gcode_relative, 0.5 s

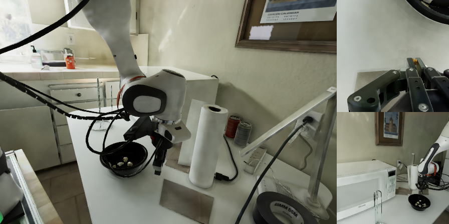R 401 -201 48, -3 6 -100, 85 53 1, 8. Camera 55 -513 453, 72 60 -36, 66 -75 8

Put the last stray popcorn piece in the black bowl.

G91 G1 X-4.8 Y60.9 Z6.6 A-1.0 B-1.1 C0.7 S0.0
